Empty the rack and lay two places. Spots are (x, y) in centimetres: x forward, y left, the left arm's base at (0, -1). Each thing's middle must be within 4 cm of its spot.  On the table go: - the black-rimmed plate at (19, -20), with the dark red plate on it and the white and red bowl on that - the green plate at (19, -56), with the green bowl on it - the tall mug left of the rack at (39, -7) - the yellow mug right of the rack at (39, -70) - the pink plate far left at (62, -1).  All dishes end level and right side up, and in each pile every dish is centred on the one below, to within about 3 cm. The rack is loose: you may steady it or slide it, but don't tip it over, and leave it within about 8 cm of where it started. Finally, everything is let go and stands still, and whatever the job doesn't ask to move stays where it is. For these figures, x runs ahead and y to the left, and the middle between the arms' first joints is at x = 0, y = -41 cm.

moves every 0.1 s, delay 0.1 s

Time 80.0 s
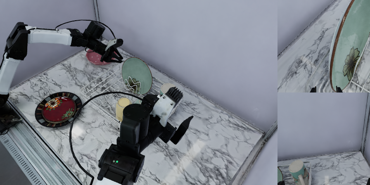C547 R527621349567513573571516431093 L479678472582556495488507401024

L503494498
L501497501
L499499502
L499501502
L499501502
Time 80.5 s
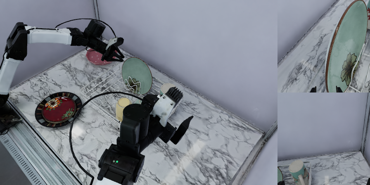C547 R527621349567513573571516431093 L481676471584554493486509401024

L499501502
L499502502
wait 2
L503503500
L507505499
L511508499500498500500
L512510499
L512510498
L513506499
L512502501500497499500
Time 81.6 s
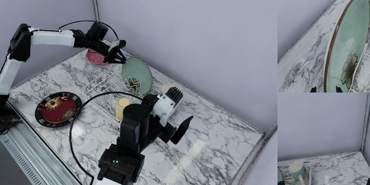C547 R527621349567513573571516431093 L483679470583555492485509402024

L511500503500496498500
L511501503500496498500
L510502502500496499500
L509501502500496498500
L507499502501497498500
